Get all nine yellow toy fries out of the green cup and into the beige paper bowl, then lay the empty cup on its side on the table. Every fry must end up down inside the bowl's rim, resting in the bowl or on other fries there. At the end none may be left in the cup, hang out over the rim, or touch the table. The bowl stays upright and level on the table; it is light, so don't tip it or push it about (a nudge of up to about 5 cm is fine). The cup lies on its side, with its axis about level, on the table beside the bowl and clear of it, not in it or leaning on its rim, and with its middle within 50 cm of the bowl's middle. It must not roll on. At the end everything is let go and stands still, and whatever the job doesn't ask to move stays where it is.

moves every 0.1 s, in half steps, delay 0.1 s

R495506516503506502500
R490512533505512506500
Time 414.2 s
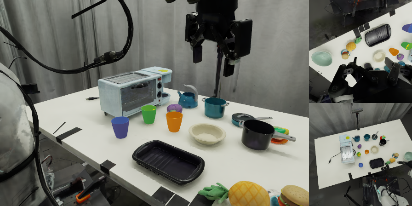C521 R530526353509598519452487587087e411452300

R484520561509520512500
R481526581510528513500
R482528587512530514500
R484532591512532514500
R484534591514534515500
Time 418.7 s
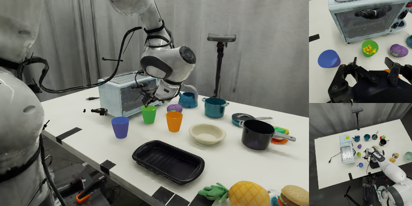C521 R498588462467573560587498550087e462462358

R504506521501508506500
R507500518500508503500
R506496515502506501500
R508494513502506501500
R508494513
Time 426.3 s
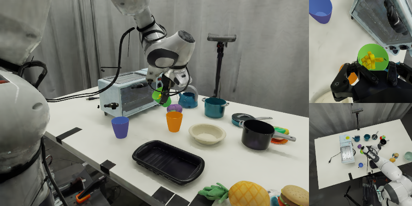C521 R509584472478584549513453587072e462466363

R557492488507452475490
R557498491507452475490
R559504492507452478490
R559506492507452478490
R560506493507450478490
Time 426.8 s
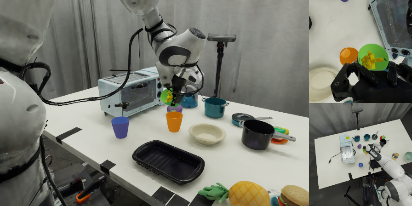C521 R519584468479587544478452585072e466467363

R560506493507450478490
R560506493507450478490
R560506493507450478490
R559508495506450479490
R561508496506450479490
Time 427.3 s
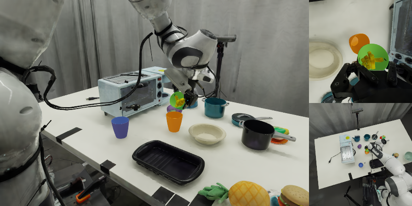C521 R529587464479590539446456572072e471471363

R561508496506450479490
R561508496506448479490
R561508496506448482490
R561508496506448482490
R562508497506448482490
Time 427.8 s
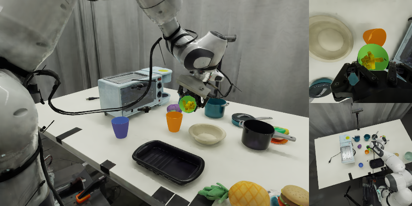C521 R539591460480592533421465550072e476475364

R546502502507462488490
R542502504506466489490
R538500506506468492490
R535498507506468492490
R528494509506476495490
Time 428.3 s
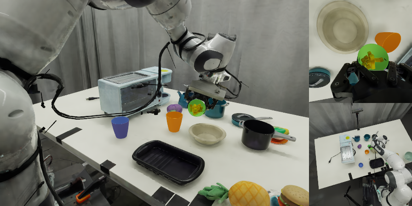C521 R547594457481594529408473529072e481480365

R526494509506480495490
R523492510505482496490
R523492510505480496490
R524492508505480496490
R526494509505480496490
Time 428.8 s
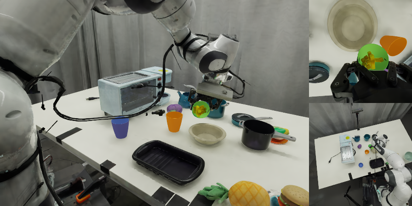C521 R550595456482594527405476518072e483482365

R524494508505482496490
R517492510506488499490
R513488512506492499490
R508486513506496502490
R506484515506498502490
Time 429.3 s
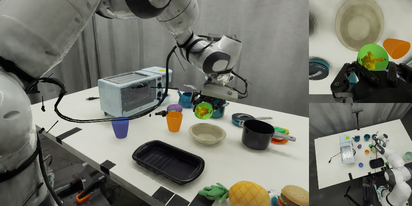C521 R553596455482595526403479509072e484484365

R505484514
R506486512
R506488509
R505492506
R502498504
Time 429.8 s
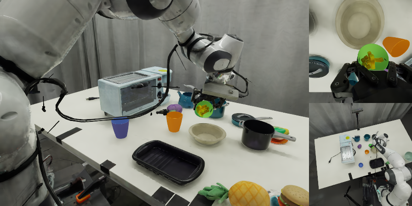C521 R554595456481594528403478508072e485485365

hold
R498502503
hold
hold
hold
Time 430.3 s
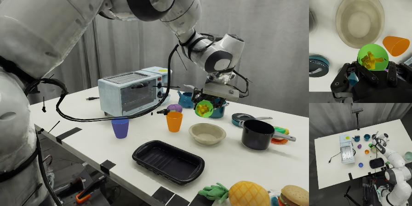C521 R554595457480594528403477508072e486485364

hold
R500510490513500500490
R503520482527500501490
R503522482527502501490
R504522478534502501490
R499518484540504500490
R496512492548504499490
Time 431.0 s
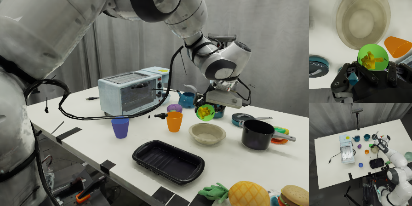C521 R555598456478589541403475503072e489485360

R494512491548504499490
R495510486548504499490
R496506485548504499490
R496502485548504499490
R496500485547506498490
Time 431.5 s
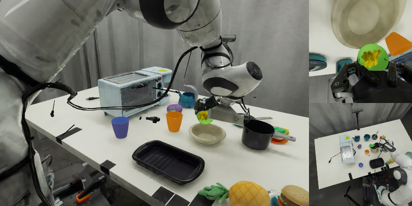C521 R555598455476570567404472494072e496486349

R495496486547506498490
R494494488546506499490
R490490493547504501490
R488486496548502503490
R487490498533500503490
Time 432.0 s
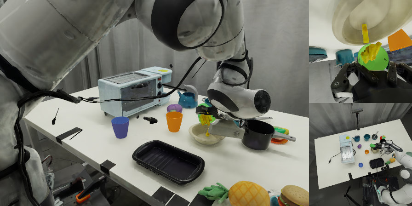C521 R556596454477549584404475489072e503490338

R487498498520502503490
R487502500509502502490
R486502505
R485502504
R487504500
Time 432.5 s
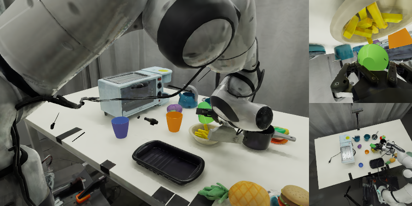C521 R556594454477535591404476485072e506495332

R487506498
R488508496
R491508496
R496506495
R501502496
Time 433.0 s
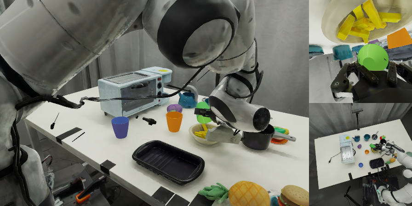C521 R554594454477535591404476485072e506495332

R504502495
R504500495
R504500495
R502500497
hold
hold
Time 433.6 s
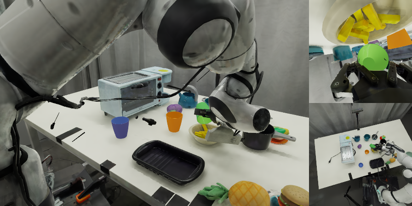C521 R554595454477535591404476485072e506495332

hold
hold
hold
hold
hold
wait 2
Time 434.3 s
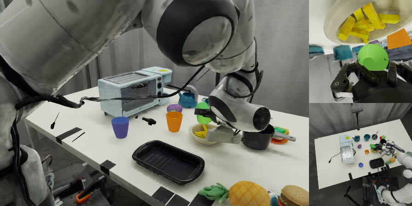C521 R554594454478535591404476486072e505493333

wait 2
R504470528488502493490
R507442558475502486490
R508420589464504481490
R507408610457502477490
R507454603455502476490
R511506588458502479490
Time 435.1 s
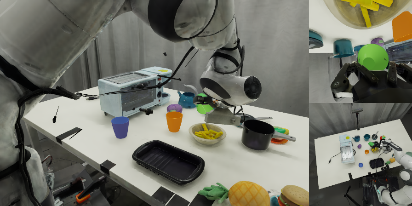C521 R555585465483551584402484490072e499487342

R514546561466504485490
R521588536470504490490
R524610518470504490490
R526616515473504489490
R522610517476504492490
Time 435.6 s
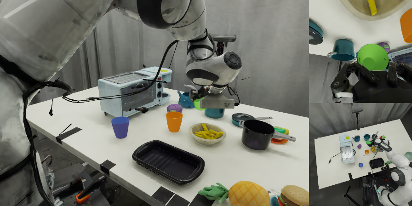C521 R555588474491568572400494493072e492485356

R516596519480504493490
R513582520484502495490
R514568518486502495490
R514560515490502497490
R514554515491502498490
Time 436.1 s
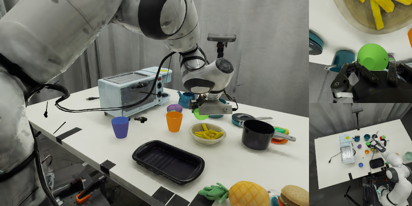C521 R556603474496578563400499494072e491491364

R510550513493502500490
R510546513493502500490
R508546513
R508546513
R506546512
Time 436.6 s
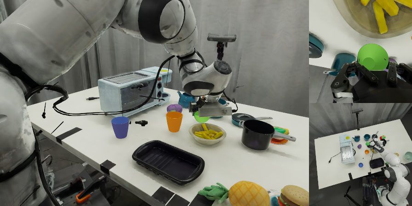C521 R556607474497580560400501494072e490493366

R506542512
R506538512
R506532512
R506530512
R506528512
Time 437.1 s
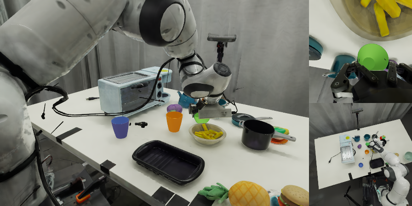C521 R557609474497580560400501495072e491495367

R506530512
R504528511
R503520510
R502510507
R500502503
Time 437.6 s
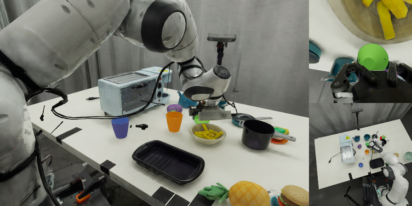C521 R557612476497581559400500495072e491498368

hold
R496502499
R497502498
R497502498
R497500498
R497500498
R497502498
R497502498
R497500498
R497500498500500500516
R497500498500500500516
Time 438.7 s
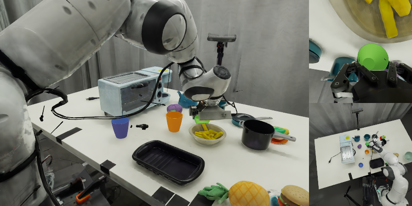C521 R558612476498581559400500495071e492499368

R498500496500500500516
R500498497500500500510
R502494497
R504490498
R503490500
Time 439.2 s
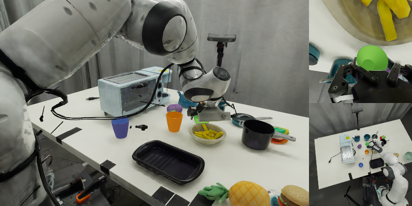C521 R557613476497581559400500496087e492499368

R501492498
R500492500
R498492499
R498494499
R498484489
R497474480
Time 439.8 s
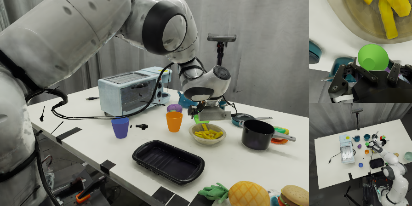C521 R558612476498580559400500496087e491498368

R497446460483500500500
R496422442468498499500
R492400434453500499500
R486384432446502502500
R483378440443504502500
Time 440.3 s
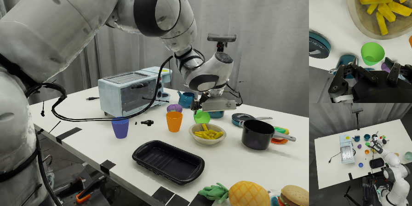C521 R560602470499588548400502494087e487490367

R483380442442504501500
R487418460459504501500
R496456479474504501500
R499492492488504503500
R502512494492504504500
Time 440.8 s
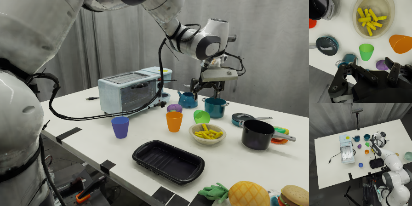C521 R558583462500597525400502494087e476479368

R503514500493502502500
R500512503495502504500
R501508508
R503502510
R504500508
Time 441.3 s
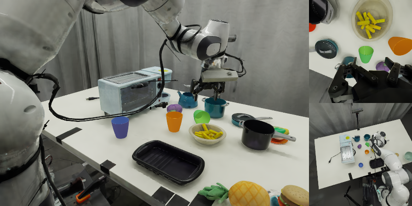C521 R557584461499598521400500495087e477480369

R504498505
hold
hold
hold
hold
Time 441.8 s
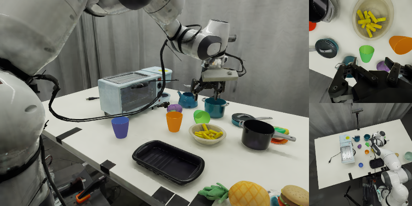C521 R558584462499598521400500495087e477482370

hold
hold
hold
hold
hold
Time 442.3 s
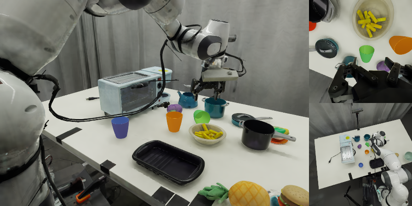C521 R558584462499598521400500495087e477482370

hold
hold
hold
hold
hold
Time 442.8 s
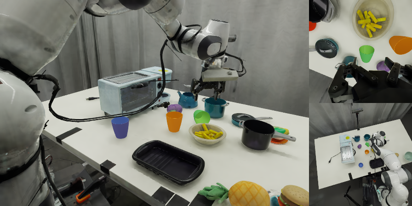C521 R558584462499598521400500495087e477482370

done
